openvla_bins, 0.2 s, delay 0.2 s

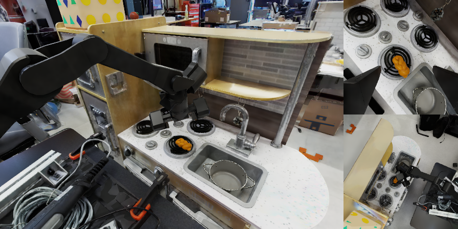R 32 28 620, 11 41 91, 96 -29 2, 86. Camera 513, -4 -84 -54

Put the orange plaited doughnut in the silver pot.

129 142 137 128 122 124 255
